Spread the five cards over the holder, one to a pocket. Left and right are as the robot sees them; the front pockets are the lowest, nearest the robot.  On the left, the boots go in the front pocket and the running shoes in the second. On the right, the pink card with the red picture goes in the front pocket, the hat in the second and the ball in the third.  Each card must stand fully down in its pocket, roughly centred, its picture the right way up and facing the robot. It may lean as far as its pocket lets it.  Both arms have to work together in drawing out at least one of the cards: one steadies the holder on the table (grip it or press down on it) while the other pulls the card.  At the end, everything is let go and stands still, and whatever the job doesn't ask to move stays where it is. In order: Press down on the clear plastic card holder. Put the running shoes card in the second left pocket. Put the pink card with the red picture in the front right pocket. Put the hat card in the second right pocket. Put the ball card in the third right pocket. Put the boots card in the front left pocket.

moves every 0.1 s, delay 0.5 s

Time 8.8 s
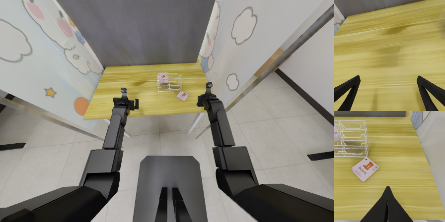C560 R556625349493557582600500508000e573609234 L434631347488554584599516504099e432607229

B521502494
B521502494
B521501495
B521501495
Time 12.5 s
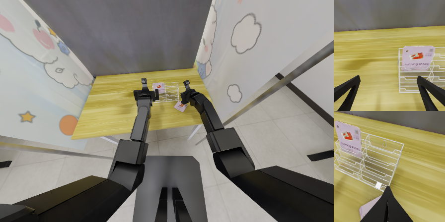C559 R525633363460556572587499549000e573608256 L472623361492548588600504508099e455613246

L515495508
L511495507
L510497505501500499500
L512496505e495496512
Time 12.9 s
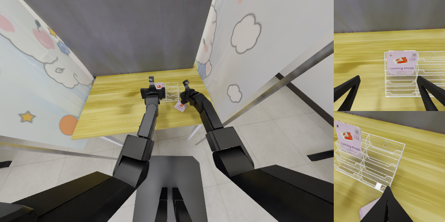C559 R525634363460557572587499549000e573608257 L480622363490547588599501510099e458612250

L513495504e493496513
L511494506502502502500
L503496505
L503499504
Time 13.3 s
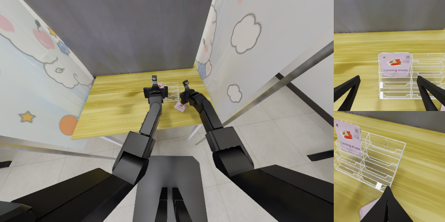C559 R524634363460557572587500549000e572608257 L483622365491546588600501509099e458611254

L502497504e493497508
L501495504e492497508
L501494504
L496497502
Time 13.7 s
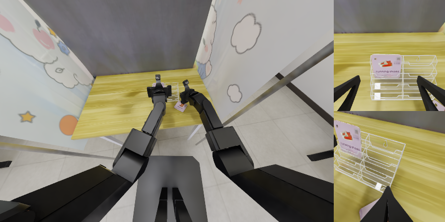C559 R524634364460557572587500549000e572608257 L488621366492546589600499509099e458610257

L496497502
L498498502
L499497502
L499498501
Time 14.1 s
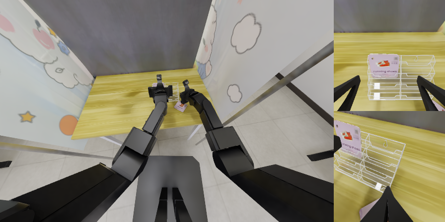C559 R524634364460557572587500549000e572608257 L490621366493546589600499509099e457609258

hold
hold
hold
hold
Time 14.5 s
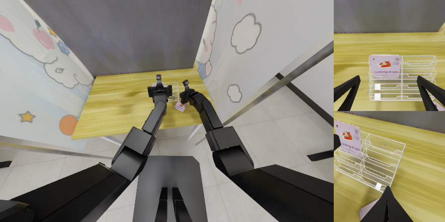C559 R524634364460557572587500549000e572608257 L489621367493545589600499509099e456609258

hold
R496511504 L498503508
R492520507500499500500 L496506515
R494520504 L497506513
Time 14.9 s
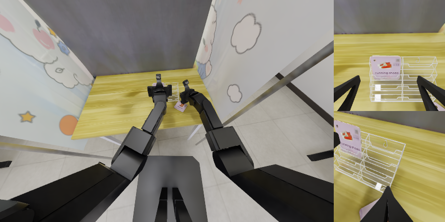C559 R524634364460557572587500549000e572608258 L489621367492545589600500509099e456609259

R497519502497499498500 L496507511
R498517504 L497509510e492494513
R496516505 L496508511e491493516
R496514503 L497503510
R499510500 L500505507
R502505499 L502507506
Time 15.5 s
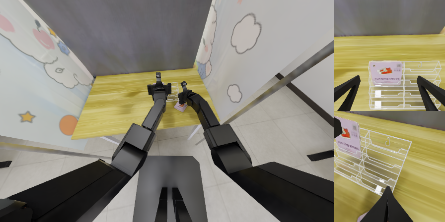C559 R522639366458556571586501550000e571607260 L488621371492544589600500508099e456608262

R502501500 L502506507
R502501500 L502504508e497494511
R502501500 L501504507e495494511
R502501500 L500503506
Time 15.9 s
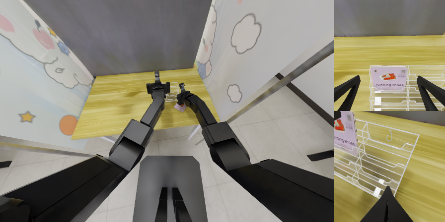C559 R520644367458558570586501551000e570606262 L486623375492544589600500509099e453606267

L499503503
L501504500
L502502500
L502502500
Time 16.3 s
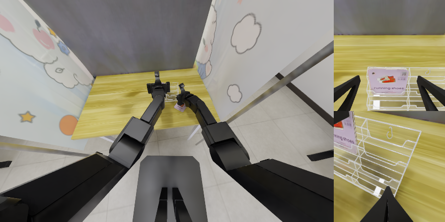C559 R520645367458558570586501551000e570606262 L486624378492545589600500509099e453604269

L502502500
L502501500
hold
hold
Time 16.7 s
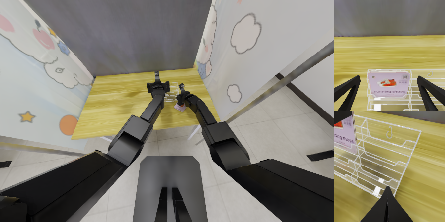C559 R520645367458558570586500551000e570606262 L485625379492545589600500509099e452604270

R501502500 L501501501
R501505500 L501502502
R502507500 L500503503
R502507500 L500503503
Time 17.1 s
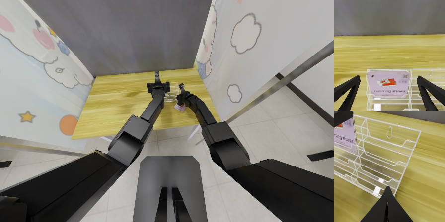C559 R520645367458558570586500551000e570606262 L485625379492545589600500509099e452604271

R502506499 L499503502
R502507498 L500502502
R503509496 L499502502e495496506
R503511494 L500501502e495496507
R503510494 L500498502
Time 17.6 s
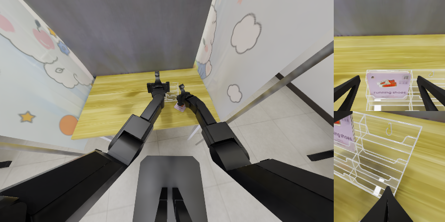C559 R520646367458557570586500551000e570606263 L485626380492545589600500509099e452603271

R503510495497500499500 L495500500
R503509495 L496502500
R503510495 L497501500
R503510494 L498501499
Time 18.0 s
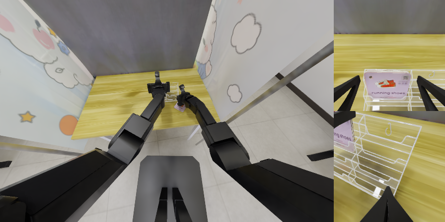C559 R520646367458556571586500551000e570606263 L486627380493546589600499509099e452603272

R503510494
R503509495
R503509495
R503509495
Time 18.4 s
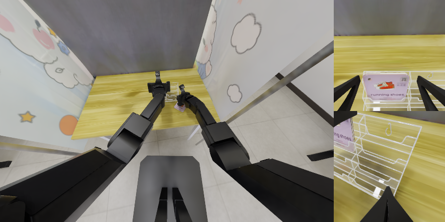C559 R520646368458556571586500551000e570606263 L486627381493545589600499509099e452602273

R503508496
R503508495
R503508496
R503508496
R503508495
R503508496
R503508495
R503508496 L500500500500499500495
R503508496 L500500500500499500495
R503508496 L501500500500500500495
R503508496 L502500500500500499495
R503508496 L501500500500500499495
R503508496 L501500500500500500495
R503508496 L500500500500500500495
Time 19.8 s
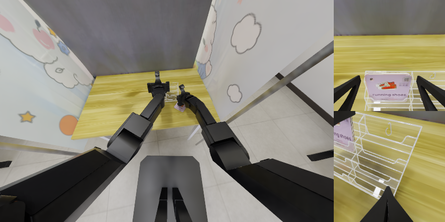C559 R520646368458556571586500551000e570606263 L485627381492545589600500509096e451602273

R503508496 L500500500500500500495
R503508496 L500500500500500500495
R503508496 L501500500500500500495
R503508496 L500500500500500500495
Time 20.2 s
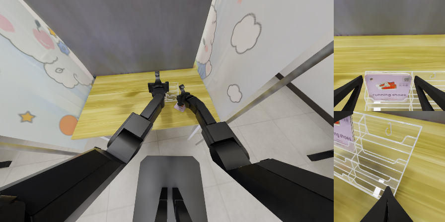C559 R520646368458556571586500551000e570606263 L485627381492545589600500509089e451602273

R503508496 L500500500500500500495
R503508496 L500500500500500500495
R503508496 L500500500500500500495
R503508496 L500500500500500500495
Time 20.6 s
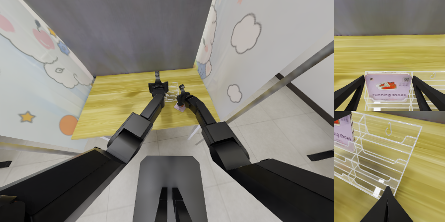C559 R520646368458556571586500551000e570606263 L485627381492545589600500509081e451602273

R503508496 L500500500500500500495
R503508496 L500495501501500500508
R503508496 L499490502502500500500
R503508496 L499481505504500500500
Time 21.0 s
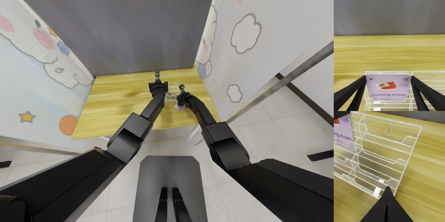C559 R520646368458556571586500551000e570606263 L485627381492545589600500509077e451602273

R503508496 L499473508505500500500
R503508496 L499478503505500501500
R503508496 L499484499506500501500
R503508496 L500493494504500500500
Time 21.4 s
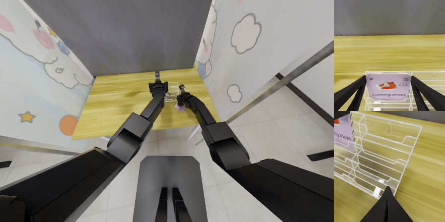C559 R520646368458556571586500551000e570606263 L485627381492545589600500509077e451602273

R503508496 L500498491503500500500e492502495
R503508496 L500502489e491503494
R503508496 L499503489502501502500
R503508496 L499501492
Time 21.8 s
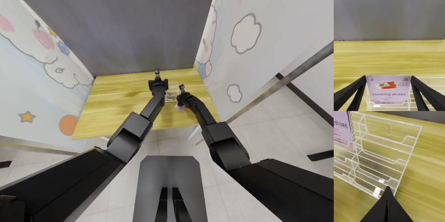C559 R520646368458556571586500551000e570606263 L486619382491539592600500510078e451602273

R503508496 L501502494
R503508496 L499501497
R503508496 L499500498
R503508496 L499500498
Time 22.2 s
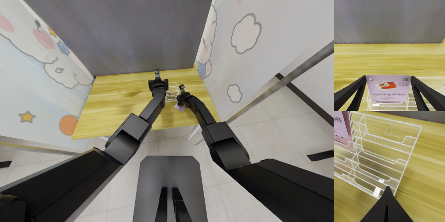C559 R520646368458556571586500551000e570606263 L485618379491536593599500510078e450602272

R503508496 L499501498
R503508496 L499501498
R503508496 L499502498
R503508496
R503508496
R503508496
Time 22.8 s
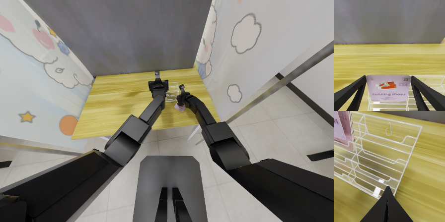C559 R520646368458556571586500551000e570606263 L486618378491535593600500510078e449603271

R503508496
R503508496
R503508496
R503508496 L500505498
R503508496 L500511496
R503508496 L500518493
R503508496 L501521492
R503508496 L501522494
R503508496 L502520495
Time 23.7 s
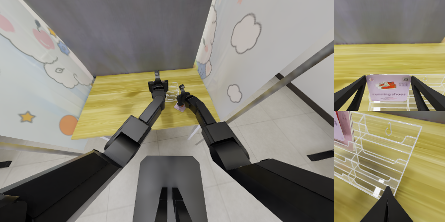C559 R520646368458556571586500551000e570606263 L486619378491535593600500510078e449603270

R503508496 L501516497
R503508496 L502514497
R503508496 L502512498
R503508496 L503512497e500499502
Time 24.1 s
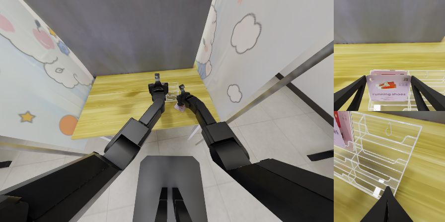C559 R520646368458556571586500551000e570606263 L485622376491533594600501509078e449604268

R503508496 L503513498e500499502
R503508496 L504511499
R503508496 L501508500
R503508496 L501505500
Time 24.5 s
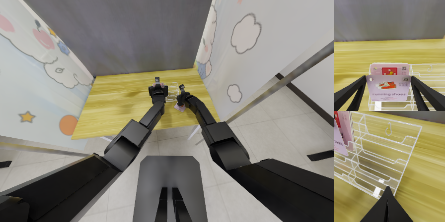C559 R520646368458556571586500551000e570606263 L485627375491533594600502509078e449605267

R503508496 L502503500
R503508496 L502503500
R503508496 L502503500
R503508496 L502503500
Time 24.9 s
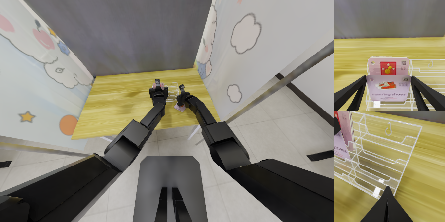C559 R520646368458556571586500551000e570606263 L486630374491534594600501510078e449605267

R503508495 L500503500
R503508496
R503508496
R503508496
R503508496
R503508496
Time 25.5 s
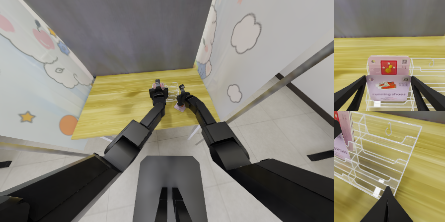C559 R520646368458556571586500551000e570606263 L485630374491534593600501510078e449605267

R503508495
R503508496
R503508496 L501499501501500500514
R503508496 L501499501501500500511
R503508496 L501500500500500500507
R503508496
R503508496
R503508496
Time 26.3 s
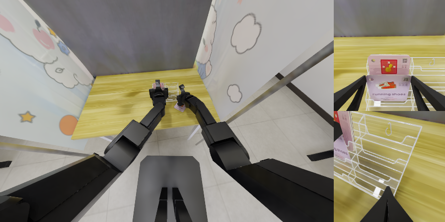C559 R520646368458556571586500551000e570606263 L485631374491534594600501510081e449605267

R503508496 L501496505498500499509
R503508496 L500492509496500499509
R503508496 L500486512496500499506
R503508496 L499481515497500500500
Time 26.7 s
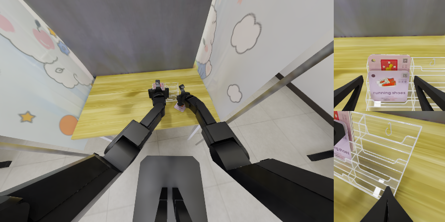C559 R520646368458556571586500551000e570606263 L485631374491534593600501510088e449605268

R503508496 L498483514497501500500
R503508496 L497484513496500500500
R503508496 L498487509
R503508496 L498490506
R503508496 L499496502
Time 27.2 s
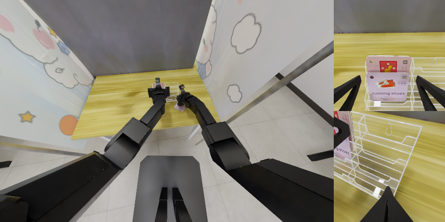C559 R520646368458556571586500551000e570606263 L486631375491542590600500510096e449604270

R503508496 L498497501
R503508496 L498497501
R503508496 L498497501
R503508496 L498497501
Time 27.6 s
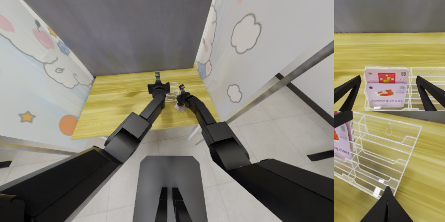C559 R520646368458556571586500551000e570606263 L486627379491547588600500510096e449601274

R503508496 L498497501
R503508496 L498498501
R503508496 L498498501
R503508496 L499498501
R503508496 L500498501
R503508496
R503508496
R503508496 L500500502
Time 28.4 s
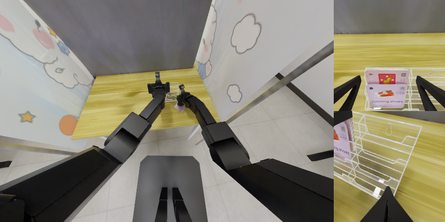C559 R520646368458556571586500551000e570606263 L486627379491547588600500510096e449601274

R503508495 L499500504
R503508496 L498501504
R503508496 L498501504
R503508496 L497505503
R503508496 L497506503
R503508496 L498505501
R503508496 L499504500
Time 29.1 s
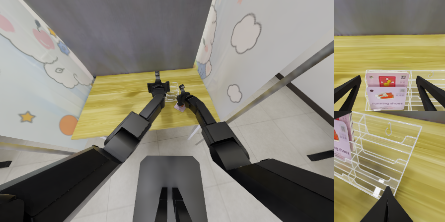C559 R520646368458556571586500551000e570606263 L486625380492545589600500509096e449601275

R503508496 L499504500
R503508496 L499505500
R503508496 L499504500
R503508495 L499504500
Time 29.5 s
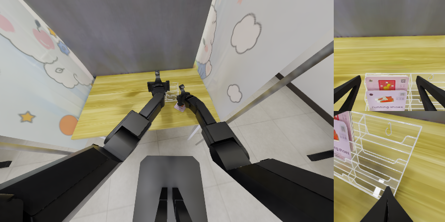C559 R520646368458556571586500551000e570606263 L486625381492545589600500509096e449600276

R503508496
R503508496
R503508496
R503508496
R503508496
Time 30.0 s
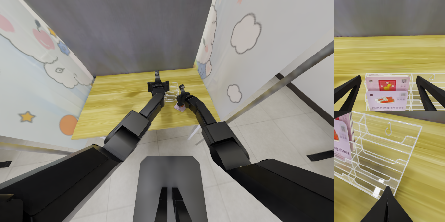C559 R520646368458556571586500551000e570606263 L485626381492545589600501509096e449600276

R503508496
R503508496
R503508496498500499508 L500499500500500500495
R503508496 L500499500501500500495
R503508496 L501499500501501500495
R503508496 L500500499500500500495
R503508496 L500501499500500500495
R503508496 L501500499500500500495
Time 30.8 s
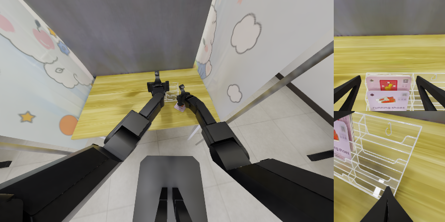C559 R520646368458556571586500551000e570606263 L485626381491546589600500510096e449600276

R503508496 L500500499500500500495
R503508496 L501500499500501500495
R503508496 L500501499500500500495
R503508496 L500502499500500500495
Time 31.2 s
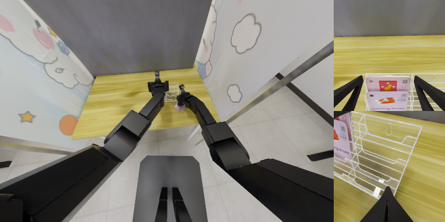C559 R520646368458556571586500551000e570606263 L485626382492545589600500509087e449600276

R503508496 L500501499500500500495
R503508496 L500500499500500500495
R503508496 L501500500500500500495
R504508496 L500501500500500500495
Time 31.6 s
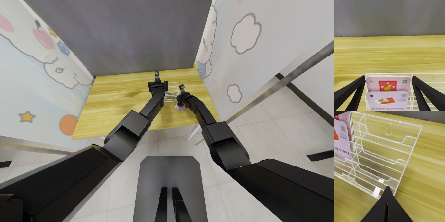C559 R520646368458556571586500551000e570606263 L485626382492545589600500509081e449600276

R503508496 L500494502501500500508
R504508496 L501486503503500501500
R503508496 L501476508503500501500
R503508496 L501466512504501500500
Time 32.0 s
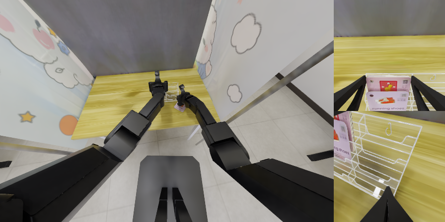C559 R520646368458556571586500551000e570606263 L485626382492545589600500509077e449600276

R500498501505500503500 L501458516505501500500
R497488507511500507500 L500458514505500501500
R496478506510500506500 L508474501505500501500
R494467505507500504500 L516489490504501501500
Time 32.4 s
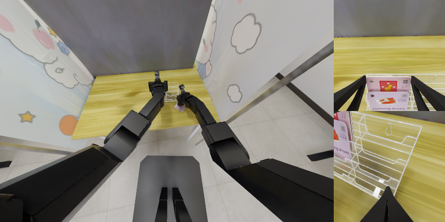C559 R520646368458556571586500551000e570606263 L485625382491545589600501510077e449600277

R509466501502502501500 L522500485
R524468498497505499500 L524508483
R527474499498506499500 L522506487500502499500
R527474499499506499500 L523505490
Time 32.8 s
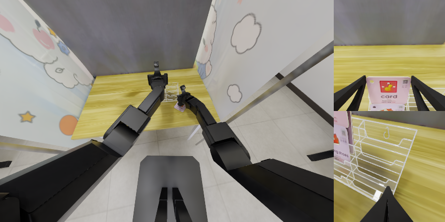C559 R520646369456549575586500551000e571606262 L485611386490540591599500511078e449597280

R527475496496505498500 L525508490502500500500
R524475498498504499500 L525511490
R526474500499505498500 L530519488e515500500
R522477498497505498500 L526520488e513499501
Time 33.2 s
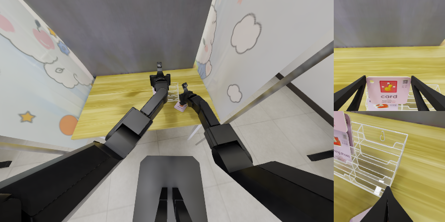C559 R527641366461557573588500547000e573607259 L491612381490539592600501510078e451599278

R521476499499505499500 L528517490
R515479501501503500500 L523509493
R512481500501503500500 L517510495500502500500
R512483500500503500500 L509512496
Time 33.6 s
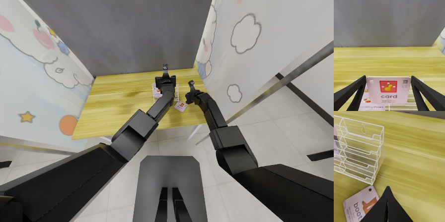C559 R538638363469568567591500542000e577607257 L499613378490536593599499511078e457599277

R511482501501502500500 L506516495
R510483502502502500500 L508515495e503498503
R508483503503502501500 L508512495e502497505
R506482503503502501500 L507506498501501502500
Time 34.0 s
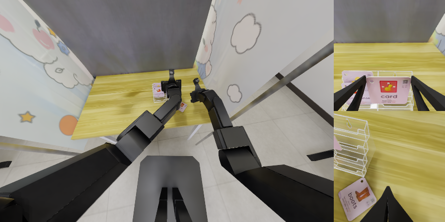C559 R545636362475573563593500537000e579607256 L506616376491535593600500510078e461599277

R507483502502502500500 L504503501
R506483503 L503506501
R506483504503501501500 L506505500
R503483504503501501500 L506502499e501496506
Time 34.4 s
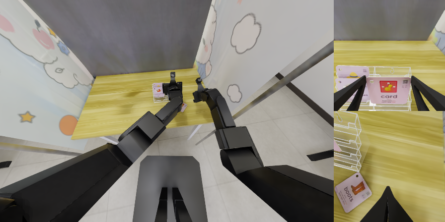C559 R549635360478576561594499535000e580607256 L508621375492537593600499510078e462599277

R501483505504501501500 L505501500e500496506
R498483506505501502500 L503495503502501502500
R498483506505501502500 L499496504
R498484506505500502500 L499497503
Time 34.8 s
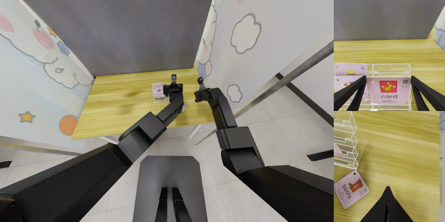C559 R551635360480578559594499534000e581606256 L509623375491535593600501510078e463599278

R497484506505500502500 L500498502
R498488504503500501500 L500497502
R498492503
R499496502
